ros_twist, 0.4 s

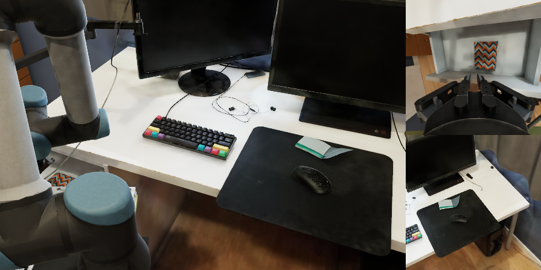R 392 314 -6, 12 25 -96, -41 -87 -28, 17. Camera -502 -176 785, 80 -2 -60, -2 -100 0

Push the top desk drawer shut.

twist: {linear: {x: -0.101, y: 0.045, z: 0.003}, angular: {x: -0.02, y: -0.10, z: -0.01}}
gripper: {position: 0.000}
